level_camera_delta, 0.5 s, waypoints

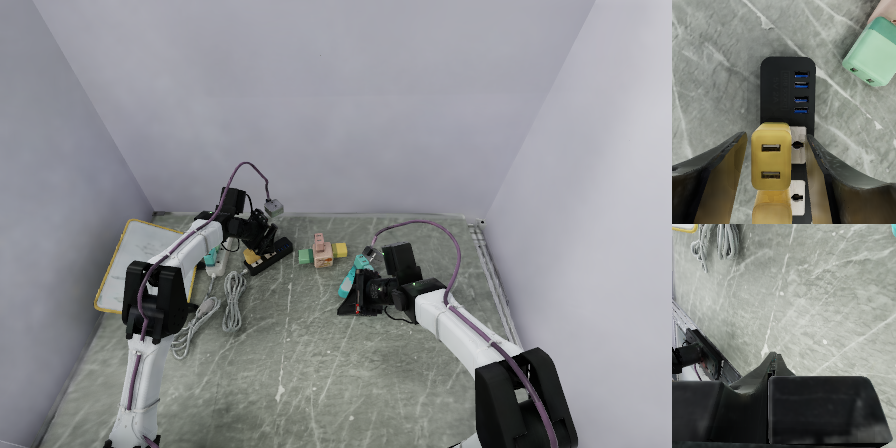R 22 717 378, -73 61 31, 68 69 25, 0. L -201 804 642, 54 71 45, 65 -1 -76, 49. Camera 864, 1 74 67, 100 -1 0

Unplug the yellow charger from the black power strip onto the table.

R500501500500500500500 L497498498499500501451
